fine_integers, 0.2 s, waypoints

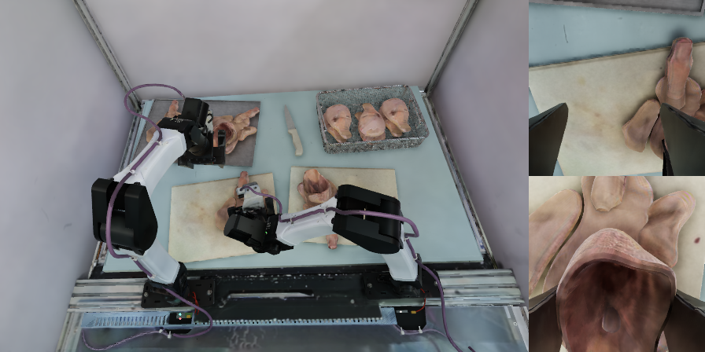R 213 100 29, 79 23 -57, 25 -97 -3, 76. L 351 226 136, 42 -2 -91, -5 -100 0, 83. Camera -200 16 931, 53 4 -85, -2 -100 -6
21300,10045,2896,-26372,-3170,-13772,7641,35117,22558,13569,30597,-699,6750,8340

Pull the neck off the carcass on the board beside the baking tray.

20210,9040,878,-27024,-4057,-13023,5370,35123,21387,12866,30566,-707,6740,8340
